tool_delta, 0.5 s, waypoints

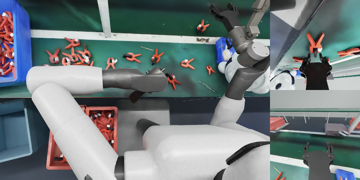R 420 492 428, -15 27 95, 99 0 16, 72. L 171 690 151, 25 94 23, -68 0 73, 41. Camera 718, 10 99 13, 99 -10 0

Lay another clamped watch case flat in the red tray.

L500500499500499500459
